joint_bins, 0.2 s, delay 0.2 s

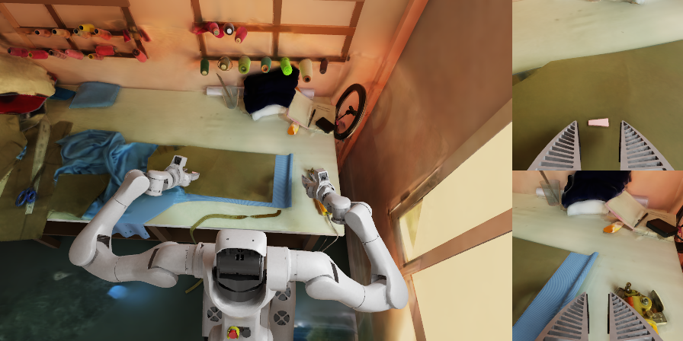R joints -78 -56 39 -146 101 -63 -35, 472 -252 106, 75 23 -62, 29 -96 0, 27. L joints 70 76 -29 -130 -114 64 38, 484 300 65, 60 -14 -79, -28 -96 -4, 55. Camera -188 -49 1220, 52 3 -85, 6 -100 0

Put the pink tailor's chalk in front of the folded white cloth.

128 121 126 130 133 135 123 59 112 131 144 130 122 128 134 117
